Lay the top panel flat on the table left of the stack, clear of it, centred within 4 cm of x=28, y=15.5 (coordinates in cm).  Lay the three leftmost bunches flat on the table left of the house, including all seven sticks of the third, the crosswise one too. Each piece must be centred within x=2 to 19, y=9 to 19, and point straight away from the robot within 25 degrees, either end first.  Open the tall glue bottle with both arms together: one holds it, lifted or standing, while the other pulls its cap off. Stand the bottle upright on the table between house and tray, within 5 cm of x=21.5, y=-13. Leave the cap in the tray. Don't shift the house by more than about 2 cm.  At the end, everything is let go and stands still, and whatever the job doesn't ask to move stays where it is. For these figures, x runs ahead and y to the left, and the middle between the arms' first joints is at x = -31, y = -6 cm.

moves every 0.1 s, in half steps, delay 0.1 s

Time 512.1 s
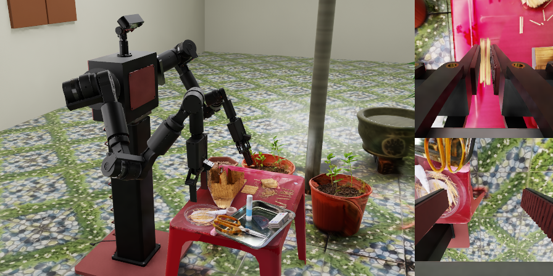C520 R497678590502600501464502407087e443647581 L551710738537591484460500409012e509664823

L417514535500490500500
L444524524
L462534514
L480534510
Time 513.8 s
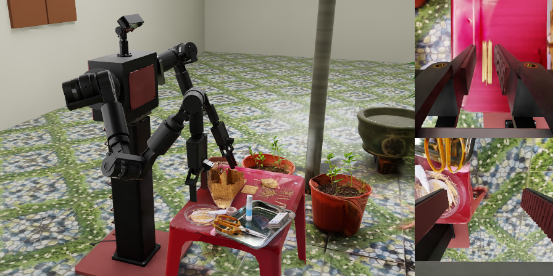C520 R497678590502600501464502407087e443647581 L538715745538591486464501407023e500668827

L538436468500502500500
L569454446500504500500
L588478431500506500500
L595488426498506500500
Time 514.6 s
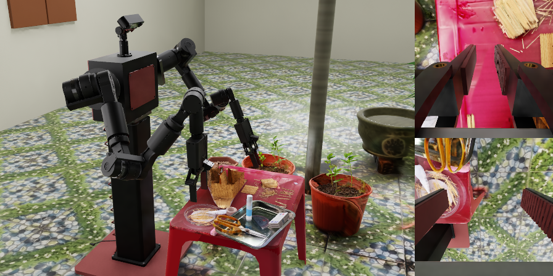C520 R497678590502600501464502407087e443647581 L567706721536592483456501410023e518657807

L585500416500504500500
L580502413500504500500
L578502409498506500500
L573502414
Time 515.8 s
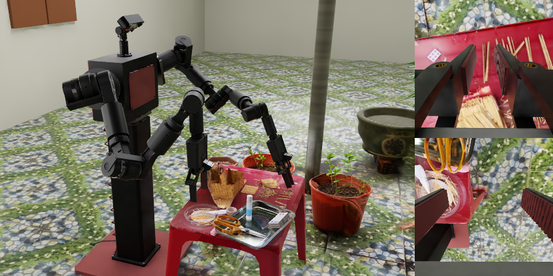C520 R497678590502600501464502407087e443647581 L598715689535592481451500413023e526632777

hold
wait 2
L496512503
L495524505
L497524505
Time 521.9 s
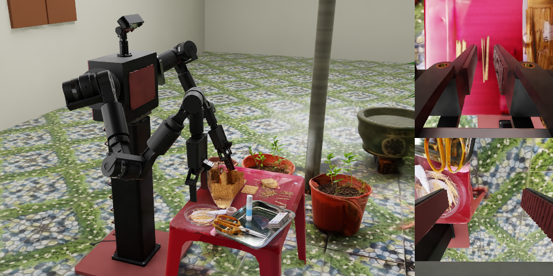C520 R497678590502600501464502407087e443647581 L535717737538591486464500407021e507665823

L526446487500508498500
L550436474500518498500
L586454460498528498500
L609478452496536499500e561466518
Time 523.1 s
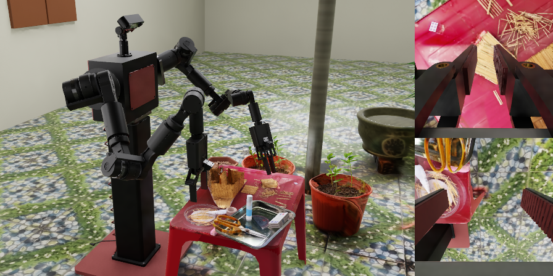C520 R497678590502600501464502407087e443647581 L580707701525589463417501445021e532645809

L556502403496522501500
L552500412498518500500
L537514429498514500500
L524528448498510500500
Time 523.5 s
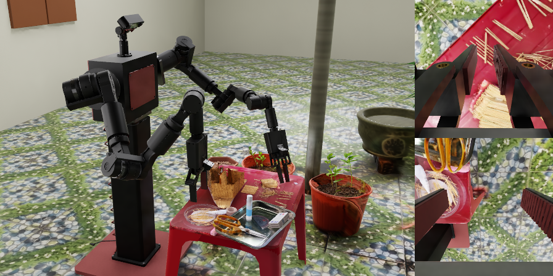C520 R497678590502600501464502407087e443647581 L591709683519588457408501460021e534635792

L511534473
L500530492
L498516498
L498504500
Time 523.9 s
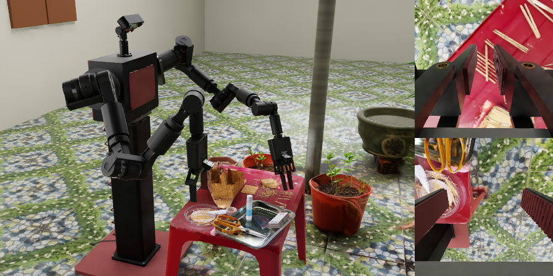C520 R497678590502600501464502407087e443647581 L593715678518588457407500463021e532631785

hold
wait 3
L498510502500496500500
L499520506500492500500
L499520504
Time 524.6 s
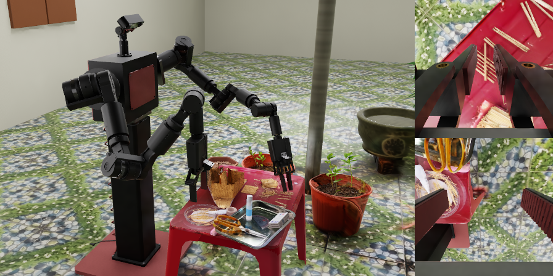C520 R497678590502600501464502407087e443647581 L593717678518588457408499460021e532632785

L498516500
L500508500
hold
hold
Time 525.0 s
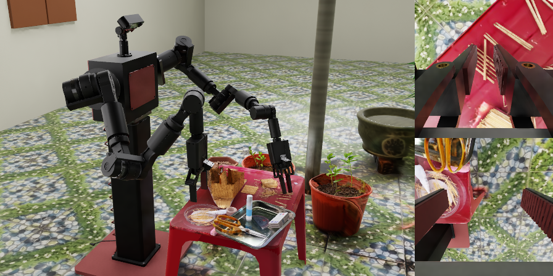C520 R497678590502600501464502407087e443647581 L593718678519588457409499459021e531633785

hold
L500500500500500500495
L500500500500500500495
L500500500500500500480
L500500500500500500485
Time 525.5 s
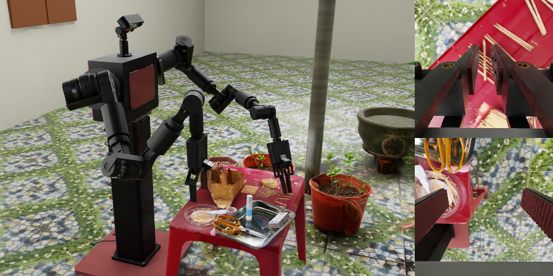C520 R497678590502600501464502407087e443647581 L593718678519588457409500460007e531633785

L500500500500500500494
hold
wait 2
L500488500
L500476500
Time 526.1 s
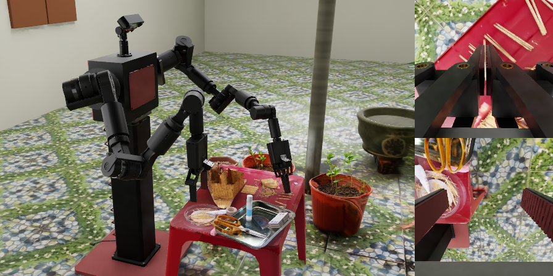C520 R497678590502600501464502407087e443647581 L593718678519588457409500460001e531633785

L500462500
L502454500
L502464500
L502474500
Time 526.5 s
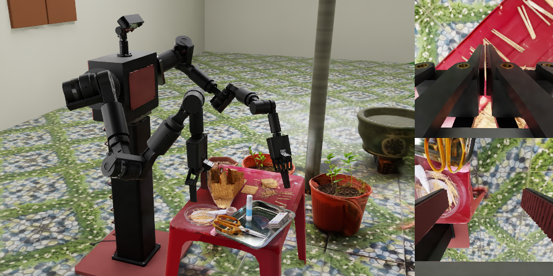C520 R497678590502600501464502407087e443647581 L592711678518588457408500460001e533632786

L502488500
L502496502
hold
hold
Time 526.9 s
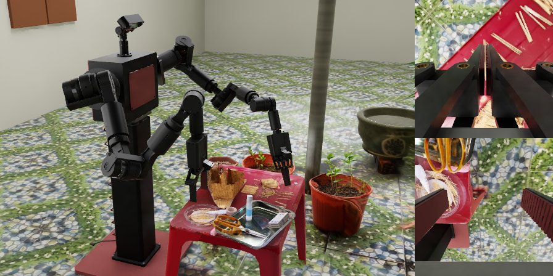C520 R497678590502600501464502407087e443647581 L592709678519588457408500460001e534632787

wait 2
L493500514500492500500
L485498529500484500500
L476502554502476500500
L469502567502468498500
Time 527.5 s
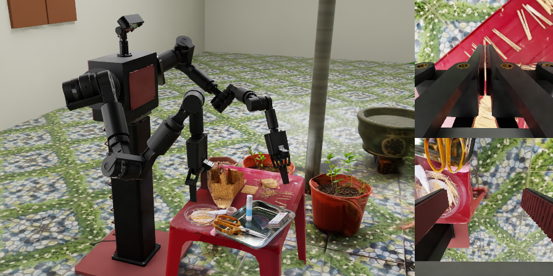C520 R497678590502600501464502407087e443647581 L590708684523588459415499448001e533636793

L463502581502464498500
L458502588502460500500
L454500595502454500500
L449498600502452498500
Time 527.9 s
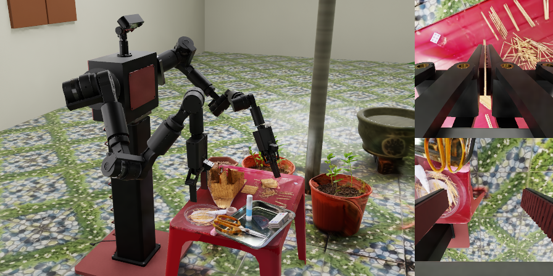C520 R497678590502600501464502407087e443647581 L582708702535589470436499423001e529646804

L442502605502450498500
L438506606502448500500
L432512599502472500500
L429518592
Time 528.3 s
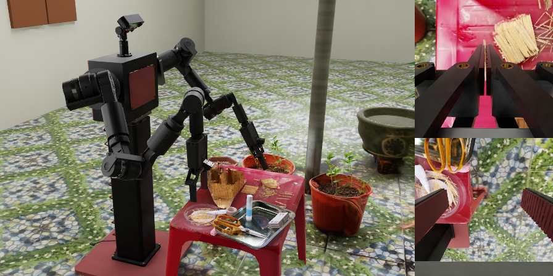C520 R497678590502600501464502407087e443647581 L572708721544588483463500407001e523654812

L439522582
L448522567
L464528542
L474536525
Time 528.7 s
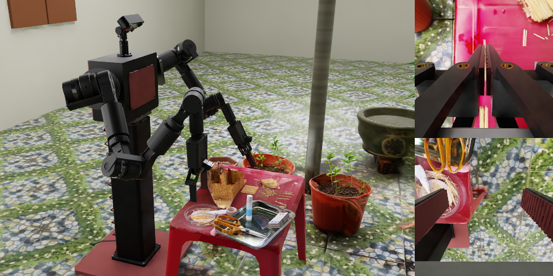C520 R497678590502600501464502407087e443647581 L560712735544588484464501407001e516660825

L484534513
L489530506
L495516503
L498506502
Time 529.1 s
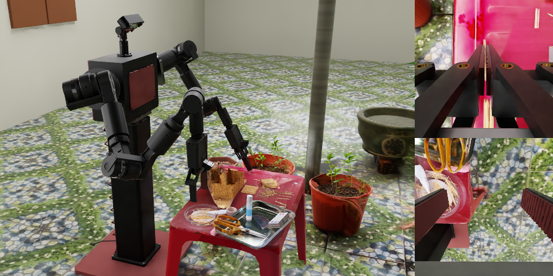C520 R497678590502600501464502407087e443647581 L557718738544588484464501407001e513662829

hold
hold
L500498500500500500514
L500498500500500500513
L500498500498500500512
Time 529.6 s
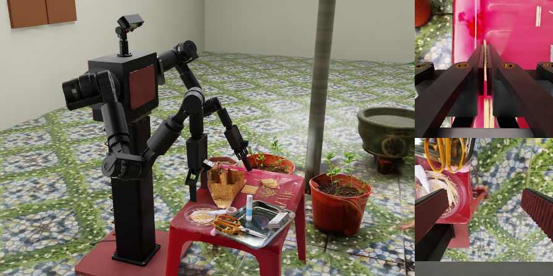C520 R497678590502600501464502407087e443647581 L557718738544588484464501407011e513662829

hold
L500482500
L500466500
L514448479
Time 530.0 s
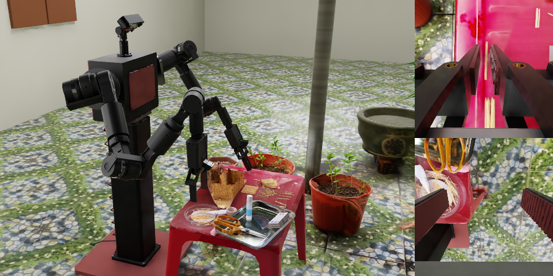C520 R497678590502600501464502407087e443647581 L557715738544588483464500407013e514661827

L526438458500498498500
L546460425499496496508
L560486404497496495508
L565496397497496495511
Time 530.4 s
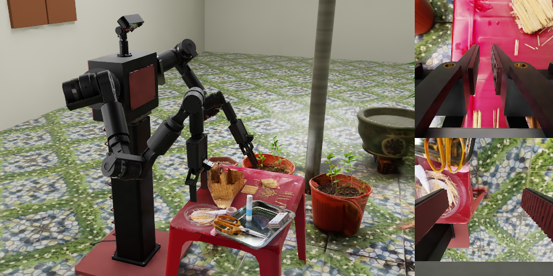C520 R497678590502600501464502407087e443647581 L566708725547587484466501406019e519657814

L566498399497494495507
L565498397497494495510
L564498400499496494507
L562496400499496494510
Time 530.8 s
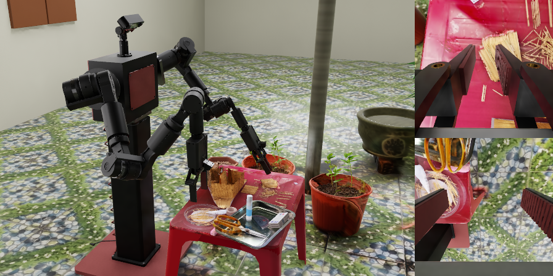C520 R497678590502600501464502407087e443647581 L578708708550585485470501405027e522651799

L562496400499494494507
L557496407497496495509
L552496414497496495506
L538514437499496496506
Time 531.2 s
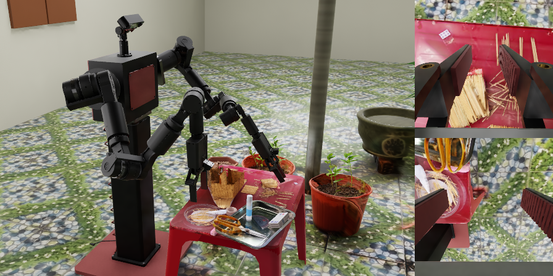C520 R497678590502600501464502407087e443647581 L591709689554583485473500404036e521640780

L526528454e480458443
L510530478e490476471
L503524493
L500514500
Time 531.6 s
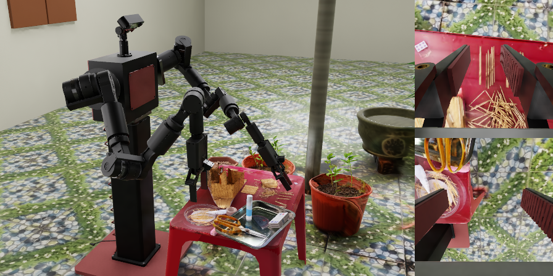C520 R497678590502600501464502407087e443647581 L595714681555582486474500403039e518633770

L500504500
hold
hold
L496510499
L492522500500500498500
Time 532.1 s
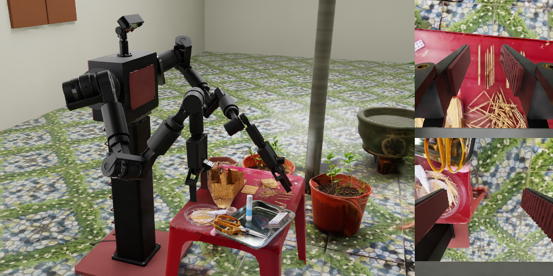C520 R497678590502600501464502407087e443647581 L595716681555582486474500403039e517633770

L494522499
L496516501
L500508502
hold
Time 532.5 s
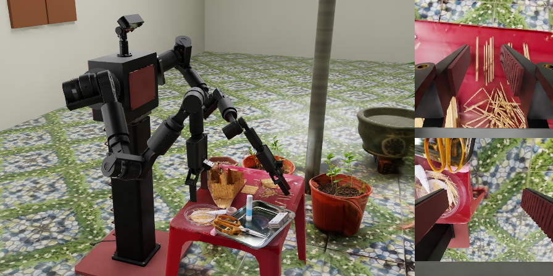C520 R497678590502600501464502407087e443647581 L594719681555582485474500403039e516634769

hold
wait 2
L498498500500500500495
L498496500500500500495
L500498500500500500495
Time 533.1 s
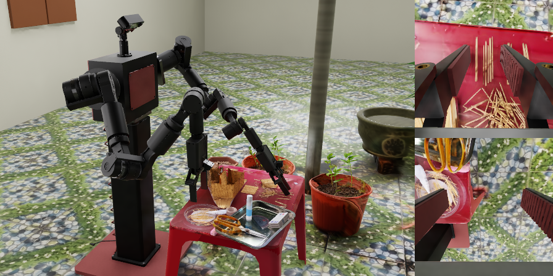C520 R497678590502600501464502407087e443647581 L594719681555582485474500403034e516634769

L502498500500500500494
L500500500500500500494
L500500500500500500494
L500500500500500500494
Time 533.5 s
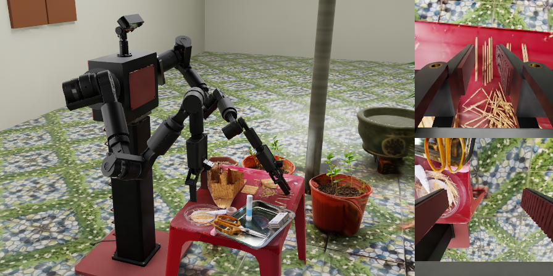C520 R497678590502600501464502407087e443647581 L594719681555582485474500403026e516634769

L500498500500500500494
L500500500500500500494
L500500500500500500494
L500500500500500500495
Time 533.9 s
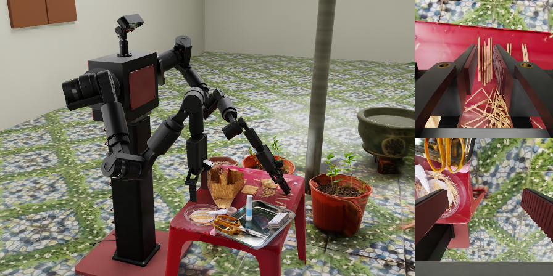C520 R497678590502600501464502407087e443647581 L594719681555582485474500403019e516634769

L500500500500500500494
L500500500500500500494
L500500500500500500495
L500500500500500500495
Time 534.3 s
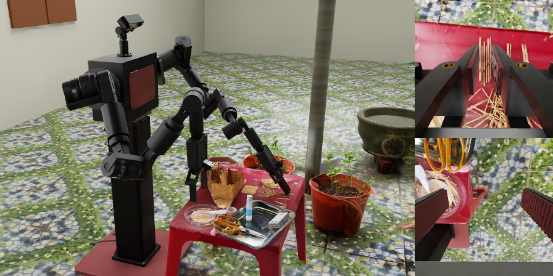C520 R497678590502600501464502407087e443647581 L594719681555582485474500403015e516634770

L500488500500500500507
L500476500
L500466500
L502462500e527484511
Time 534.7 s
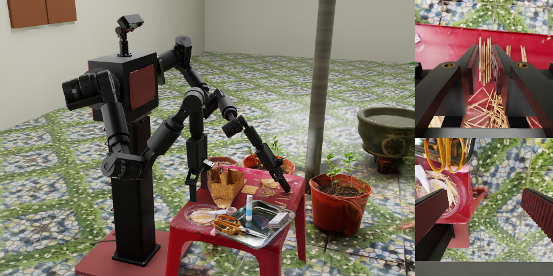C520 R497678590502600501464502407087e443647581 L594716681555582486474501403015e517634770

L502468500e524482509
L505472503
L502486502
L502496500
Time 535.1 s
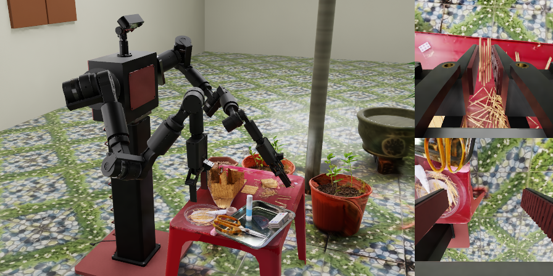C520 R497678590502600501464502407087e443647581 L594710681555582485474501403016e521631772

hold
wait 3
L492498512
L486498523
L481500536500504500500
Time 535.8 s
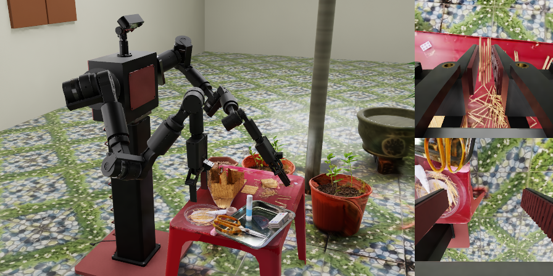C520 R497678590502600501464502407087e443647581 L592709683555582485474500403016e523633775

L476500544
L474500554500504500500
L471500557e526526568
L468500564500504500500e523526573
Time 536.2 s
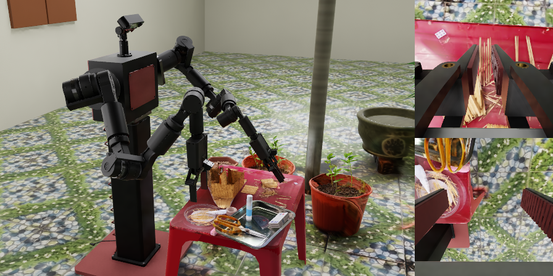C520 R497678590502600501464502407087e443647581 L587708692555582483471500404016e527639787

L466498566502506500500
L462500573500506500500
L458498576500506500500
L455500580500506500500
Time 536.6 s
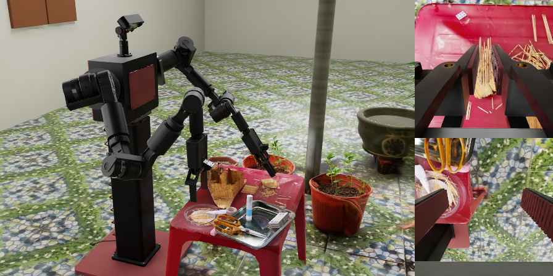C520 R497678590502600501464502407087e443647581 L579708704554582481467500406016e529644801

L451502579500506500500
L442508575
L434514568
L433518554
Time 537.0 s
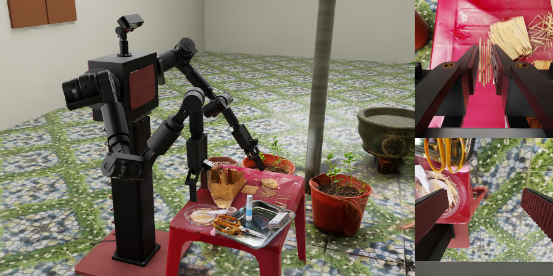C520 R497678590502600501464502407087e443647581 L568708719554582479465500406016e528650815

L436518545
L449520533
L462522524
L476526513
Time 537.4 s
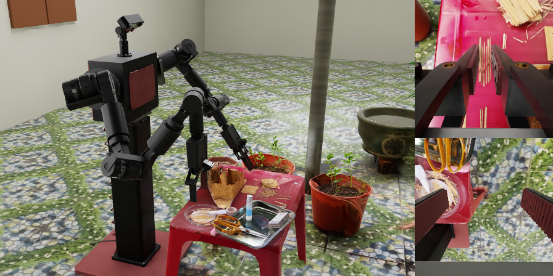C520 R497678590502600501464502407087e443647581 L556712728554582479464500407016e523654823

L483530507
L491526506e480514510
L493522504e482514510
L494514501
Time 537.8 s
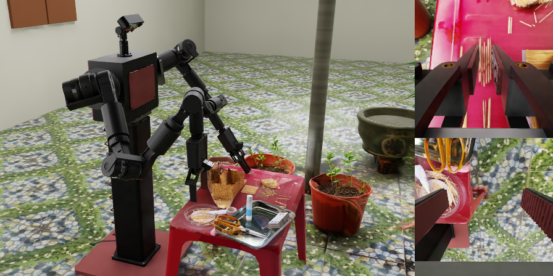C520 R497678590502600501464502407087e443647581 L554717729554582480464500407016e521656825

L498504500
hold
hold
R509504504503492493500 L500500500500500500514
R516508507504486487500 L500500500500500500513
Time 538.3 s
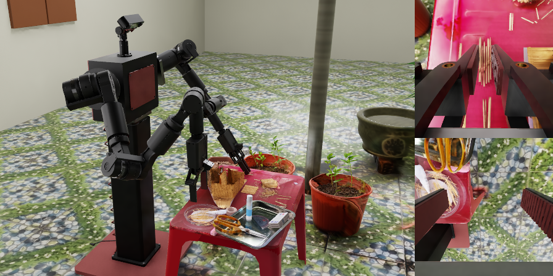C520 R498678590504600502466504406087e441648581 L554718729554582480464500407018e520657825

R529516513508474478493 L500498500500500500510
R542520518510462469493e437526482
R547524521513460463490e421532483 L500480500
R547526519513456461500 L500460500
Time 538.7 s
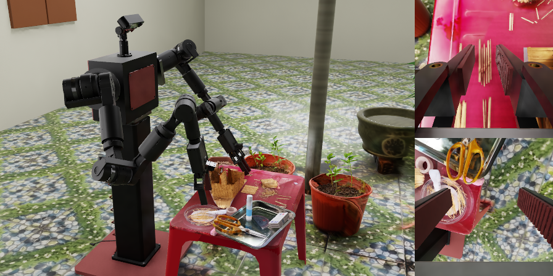C520 R507682593524596512494514401078e432653580 L554717730554582480465501407027e521656823

R547528521513456463494 L515442485500492508507
R547528521513458463500 L529432470501484514507
R545528522515460464493 L549454447500472522518
R543526522516462466500 L560484433502464528514
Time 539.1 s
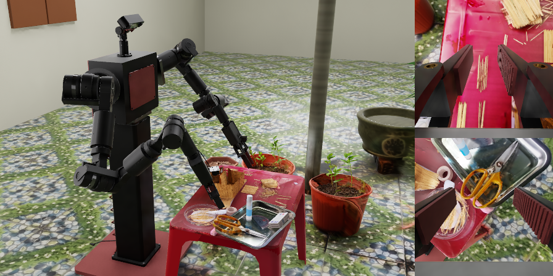C520 R517687598543585532533518407071e419659581 L560707725548587487476499403036e524652812

R541524520514464469494 L558494433502464530519
R540524518514464469500 L553494438504468528512
R538522519513466471494 L548494444503472524516
R538520519513468473500 L545494448502474520510
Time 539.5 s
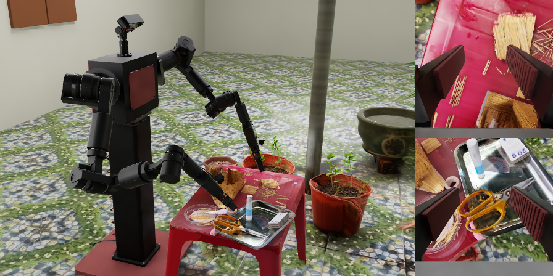C520 R525691601549572549559514421064e415662584 L570707715533594498498499400054e527643792

R538518519513468473494 L536502458502478518512
R538516519513468473500 L531508463501480516508
R535516520513468475495 L516518478500488508506
R533516522512470477500 L504524491
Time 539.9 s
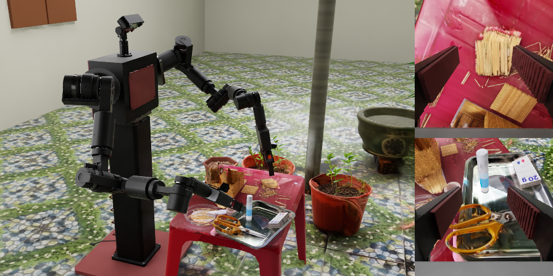C520 R533696606547556569581502442057e422660584 L578708706521598503514500401067e528631778

R537526533508484488500 L498518498
R540536545 L498506500
R529532541
R516522529
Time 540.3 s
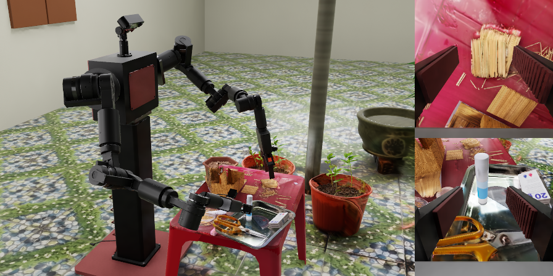C520 R540702613545550574586500448056e430658586 L577711706520598503514500401067e527630777

R509510515 Le509490502
R503504505 Le509490502
L504498501
hold
